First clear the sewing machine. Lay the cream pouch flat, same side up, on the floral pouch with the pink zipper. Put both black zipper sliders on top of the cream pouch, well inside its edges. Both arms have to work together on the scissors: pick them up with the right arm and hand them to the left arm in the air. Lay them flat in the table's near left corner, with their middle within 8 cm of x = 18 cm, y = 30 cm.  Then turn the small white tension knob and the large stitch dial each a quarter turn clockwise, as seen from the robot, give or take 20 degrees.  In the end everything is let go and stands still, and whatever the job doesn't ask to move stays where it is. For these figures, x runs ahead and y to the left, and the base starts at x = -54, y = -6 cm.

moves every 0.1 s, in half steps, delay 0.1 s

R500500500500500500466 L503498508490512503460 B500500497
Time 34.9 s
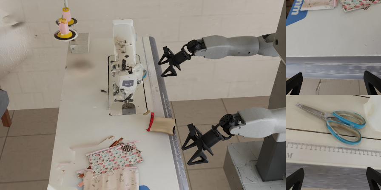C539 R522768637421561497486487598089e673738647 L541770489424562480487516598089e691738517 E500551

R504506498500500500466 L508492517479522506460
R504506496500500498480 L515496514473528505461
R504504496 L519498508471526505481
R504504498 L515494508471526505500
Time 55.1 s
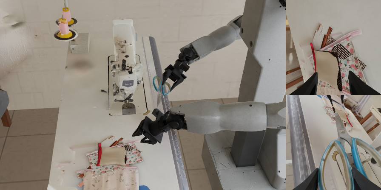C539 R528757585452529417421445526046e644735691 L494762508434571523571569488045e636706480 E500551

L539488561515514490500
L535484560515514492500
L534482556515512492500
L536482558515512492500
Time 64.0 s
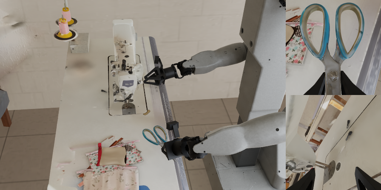C539 R501764609405513470497588547057e657737646 L521766494453567557585517549022e651703474 E500551

R486500502485508490500e484504518 L504502460501492494490e501494494
R484504520487512490500 L503500460501490494490
R482510516480516484500 L504502450503488492490
R479510508472518481500e481500494 L505504440503484490490
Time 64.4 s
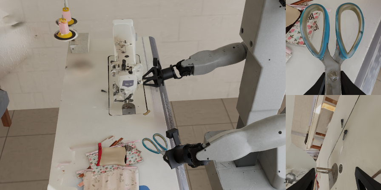C539 R499766611405519476510594533057e655737646 L522768486453569555582511556022e651702473 E500551

R472504495470516483500e467504504 L506506432501484490490
R463504506474516483500 L503502436501484490490
R441508522481516486500 L501502440503486490490
R432502496485510490500e427502506 L499502441503486492490
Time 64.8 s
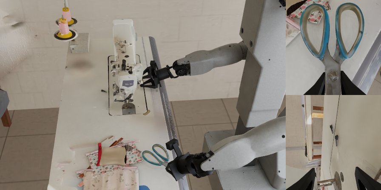C539 R493769613405528484526596512057e649737644 L524771474453572551576504565022e651702473 E500551

R432496476491504495500e420504529 L497506455501490494490
R434490495 L497514470500492496490
R444496516 L498516482
R471500505e464502530 L497508492
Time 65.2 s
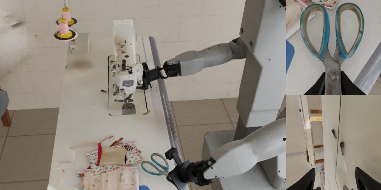C539 R481768610406530485530595505057e637738645 L524773465452573548571501570022e649701473 E500551

R479500494e468502537 L498508502
R478504500 L498510502
R472504515 L496508502
R475494505 L496506502
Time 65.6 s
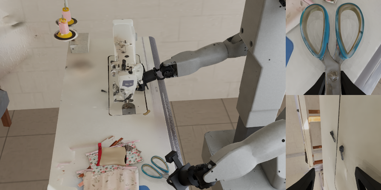C539 R478770608406531485531595505057e632738649 L525775464452573548571500570022e648702473 E500551

R478492500e473498523 L496504498
R482496496e473498527 L496504498
R479498504 L496504500
R478498514 L498504502
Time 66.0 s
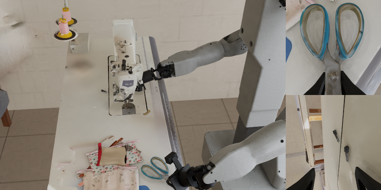C539 R474769607406531484531595505057e627737651 L524777464452573548571500570022e647703474 E500551

R487498505
R494498501
hold
hold
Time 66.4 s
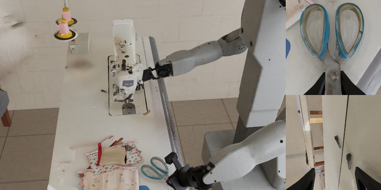C539 R472769608406531485530595505057e625737652 L524777465452573549571500570022e647703474 E500551

hold
hold
hold
hold
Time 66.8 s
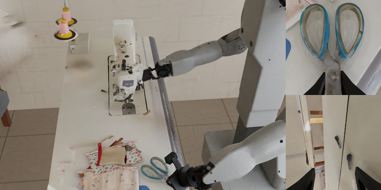C539 R472769608406530485530595505057e624737651 L524777465452573549571500570022e647703474 E500551

hold
R476496497500500500484 L498500500500498500522
R452494495500500500484 L500500500500498500522
R439486491500500502492 L500500500500500498516
R439480491 L502504498
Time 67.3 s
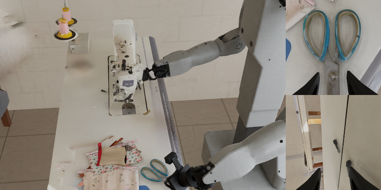C539 R467770609406531486531595506041e620736651 L524777465452573549571500570040e647703474 E500551

R461494492500498500500e455488505 L505474494
R481512494e471492511 L511448491
R492530499502500496500 L514438504500498502500
R499546508503502492500 L513440508500494504500
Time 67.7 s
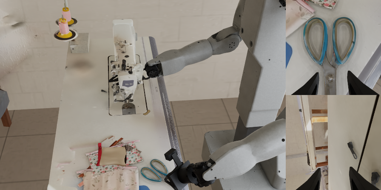C539 R459768606406530484529595505041e611733650 L524771466452572549571500570041e649702473 E500551

R502536504501500492500 L511472542502492504500
R500520500 L511500562504492502500
R522520504 L511516580506494503500
R545520509e535514528 L505514579506492505500
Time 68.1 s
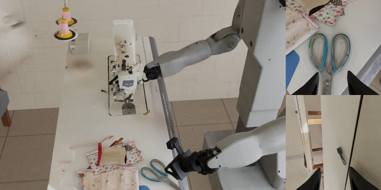C539 R458772607406532485531595506041e611733650 L524764472445570546566503575041e657700471 E500551

R568520508e556520535 L504508575506490505500
R577524511503500494500 L502504571506490505500
R581524511503504492500 L502506571506490505500
R584522501503504492500 L502506573505490507500
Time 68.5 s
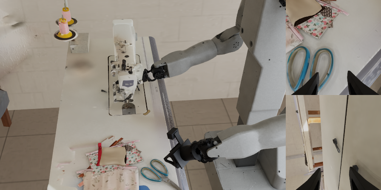C539 R468772608406532486531595505041e619736654 L523764486439566544561503579041e662705476 E500551

R585522494501502492500 L502506575507492507500
R585520494501502494500 L502506575507492505500
R579510499500502496500 L500506572506490505500
R579510497501502494500 L500504572505490507500
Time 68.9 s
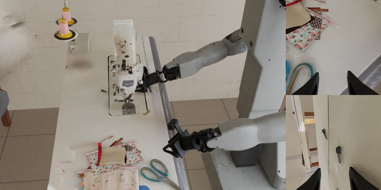C539 R483774607407535488534594504041e632738657 L522765500433562541555503584041e666712483 E500551

R579512497503502494500 L502504573505490507500
R581512495503502494500 L502506571506490505500
R561512497 L502506573506492505500
R540512501500502496500 L500504572505490507500e515538560
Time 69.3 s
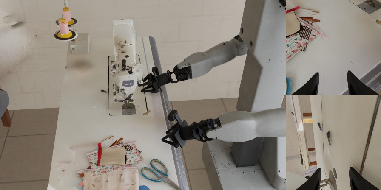C539 R497774605407536490536593505040e643739658 L521764513427557538548503588041e669718492 E500551

R520496502 L502506575505490507500e517538564
R510480501 L501508577507490505500
R510464503 L502506569506492505500
R507460505 L500502556504494504500
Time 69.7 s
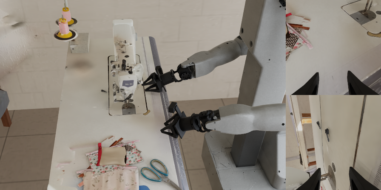C539 R500771606408538490538592504040e647739659 L521765526422552534541503591041e671725502 E500551

R509466507 L501502546504494504500
R507486505 L501504526
R513492508 L503504523
R517492510 L504504521500498500500
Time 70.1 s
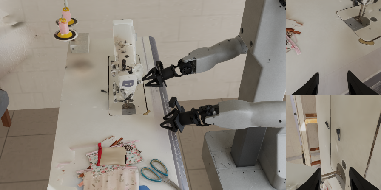C539 R501765606408537490537593504040e648739661 L520765534419549532538502592041e672728509 E500551

R519490512 L502502520500496502500
R517494512 L502504522
R515494510 L503506523502498500500
R513494510 L502504516
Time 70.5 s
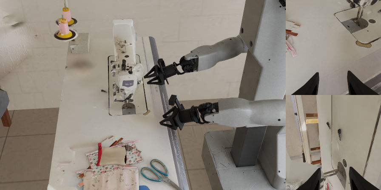C539 R503762608408538490537593504040e650739663 L520765538418548531536502593041e673729511 E500551

R513494510 L502502516502498500500
R513496510 L504502517
R509500507 L505504513
R506504505 L503506506
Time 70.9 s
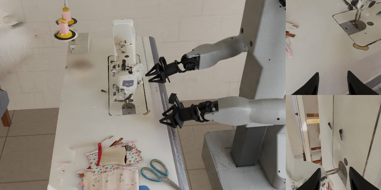C539 R505760609408537490537593504040e652739664 L520765540417547530535501594041e673730514 E500551

R504504504 L504506500
R504504504 L504504500
R504504502 L502504502
L502504500
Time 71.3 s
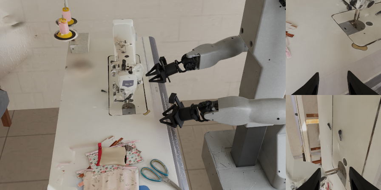C539 R505761610408538490538593504040e652739664 L520765541417547531535501594041e673730514 E500551

L504504500
hold
hold
hold
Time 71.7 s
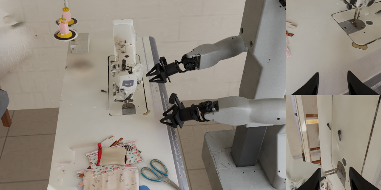C539 R505761610408538490538592504040e652739664 L520765540417547530535501594041e673730514 E500551

hold
hold
R472510501500498496479
R443520502501496494479
R423520503501496494490
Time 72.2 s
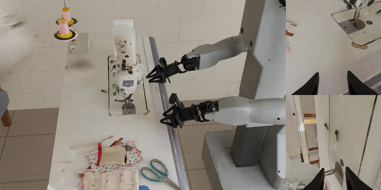C539 R504764610409541490541591505024e650739664 L520765541417547530535501594041e673730514 E500551

R415506504500498498500
R420510499500496496500
R424518495499496494500
R426516496498496496500e433494472
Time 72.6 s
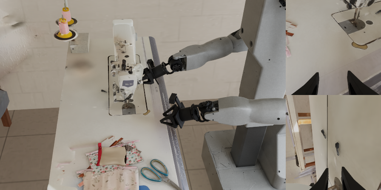C539 R489769611411545488544589507019e637739662 L520765540417547530535501594041e673730514 E500551

R426512496500498496500e433492470
R431508488500498496500
R431502484498498496500
R433500484
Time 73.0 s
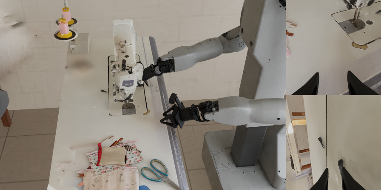C539 R476773611413548487548588508019e624737658 L520765541417548530535501594041e673730514 E500551

R435502485500500498500
R457514487500498496500
R477524491
R489522495
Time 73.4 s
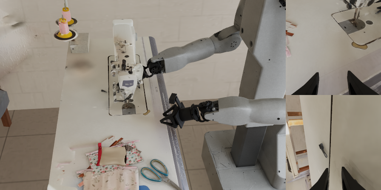C539 R466775610415550487550586509019e614734654 L520765541417548530535501594041e673730514 E500551

R498524496
R514514498498500496500
R530514501499500492500
R548514503501500492500e534510524
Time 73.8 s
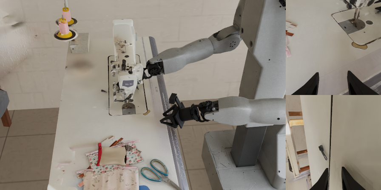C539 R465776609414549487549587509019e613734654 L520765541417548530535501594041e673730514 E500551

R558514505501500492500e543512527
R561514513501500492500 L496500520500510502500
R560514517501500492500 L494502540500520502500
R565514513501500492500 L488498549500528502500
